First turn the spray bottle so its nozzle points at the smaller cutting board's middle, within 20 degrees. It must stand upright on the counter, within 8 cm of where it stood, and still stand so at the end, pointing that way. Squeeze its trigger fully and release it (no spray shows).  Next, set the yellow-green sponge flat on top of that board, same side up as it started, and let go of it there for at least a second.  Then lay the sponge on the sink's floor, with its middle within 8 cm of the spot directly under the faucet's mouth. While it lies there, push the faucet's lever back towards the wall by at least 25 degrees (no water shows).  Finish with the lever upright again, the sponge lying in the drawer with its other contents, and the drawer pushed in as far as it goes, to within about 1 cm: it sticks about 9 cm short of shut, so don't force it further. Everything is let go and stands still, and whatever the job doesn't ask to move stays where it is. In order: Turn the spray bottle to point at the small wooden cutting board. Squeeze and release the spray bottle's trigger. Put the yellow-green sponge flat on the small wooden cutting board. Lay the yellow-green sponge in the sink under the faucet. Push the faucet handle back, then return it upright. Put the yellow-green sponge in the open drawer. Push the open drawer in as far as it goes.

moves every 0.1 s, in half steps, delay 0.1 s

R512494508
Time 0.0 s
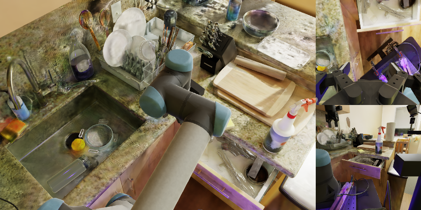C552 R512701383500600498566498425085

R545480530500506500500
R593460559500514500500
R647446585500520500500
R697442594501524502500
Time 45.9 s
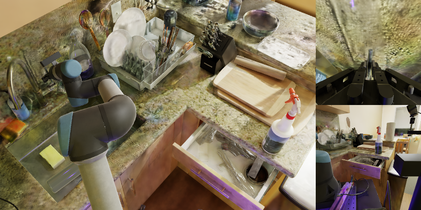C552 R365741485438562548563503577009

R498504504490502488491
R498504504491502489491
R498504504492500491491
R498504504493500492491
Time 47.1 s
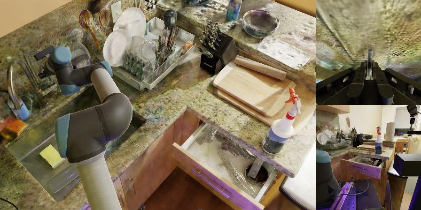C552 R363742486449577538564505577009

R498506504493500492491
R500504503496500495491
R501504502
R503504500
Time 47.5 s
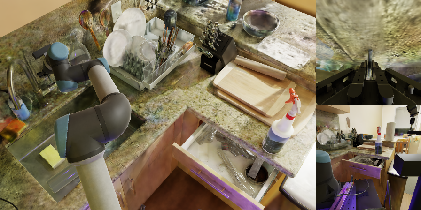C552 R363742487451580535564505577009

R503504500
R503504500
R503504500
R503504500
R503504500
R503504500
R503504500
R503504500
R503504500
R503504500
R507500496511500509491
R513496491521500521491
R519492486530500529491
R519492486529502531491
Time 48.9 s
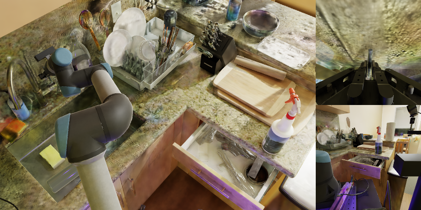C552 R363741486445572542563504577009

R521496485529502531491
R521496485529502531491
R520498483529500531491
R518498484529500531491
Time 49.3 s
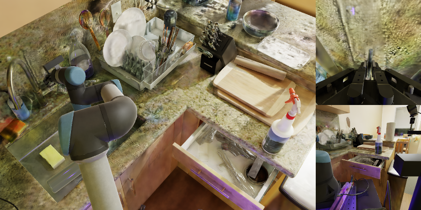C552 R367740483433551554563501577009

R514498488521500524491
R511500491514500517491
R506500495503500503540
R503500497495500494540
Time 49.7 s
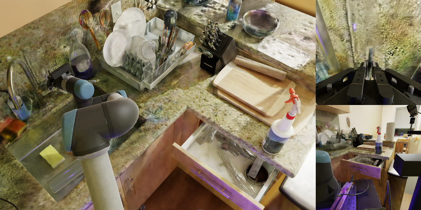C552 R369740481427534560563500577009

R503500500493500492540
R500496497497500497540
R505490490501498502540
R513488484500498500540
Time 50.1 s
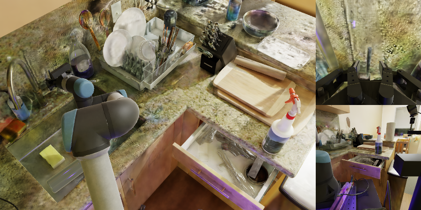C552 R370741481429538559564500577048

R511486485500498500531
R512484487500500500519
R512484487501500502508
R514484485
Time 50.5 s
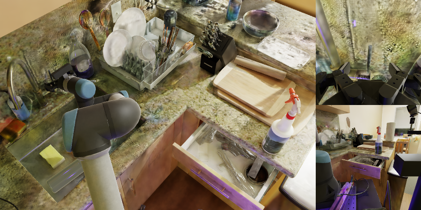C552 R372740479429539558563500577085

R513480484
R514474483
R516468481
R515466484
